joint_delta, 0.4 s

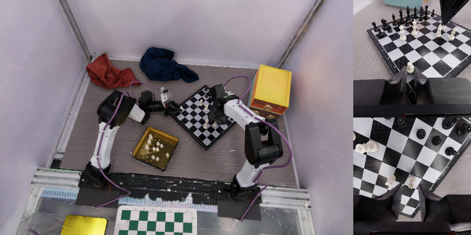R joints 20 98 66 -39 13 36, 334 -202 56, 37 -10 -92, -30 -95 -2, 34. L joints -24 133 59 67 55 7, 403 -16 36, 21 -98 -7, -98 -21 -2, 14. Camera -195 -34 991, 49 3 -87, 8 -100 1

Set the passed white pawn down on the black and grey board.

R500512493510502490501 L500501504500500500486
